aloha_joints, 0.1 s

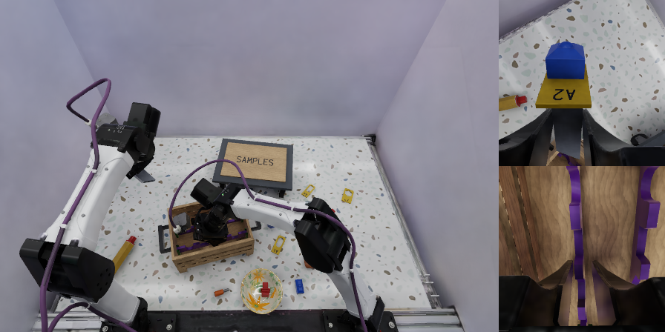R joints 56 129 105 -48 -20 -43, 237 119 52, -14 44 -89, 98 21 -5, 21. L joints -10 93 100 -71 -40 -58, 362 331 277, 45 58 -68, 83 -56 7, 28. Camera -110 21 871, 62 -2 -78, -2 -100 2
[-0.179, 1.615, 1.753, -1.236, -0.700, -1.005, 0.33, 0.981, 2.246, 1.831, -0.845, -0.356, -0.743, 0.25]

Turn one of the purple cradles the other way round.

[-0.179, 1.615, 1.753, -1.236, -0.700, -1.005, 0.00, 0.979, 2.213, 1.877, -0.923, -0.375, -0.757, 0.25]
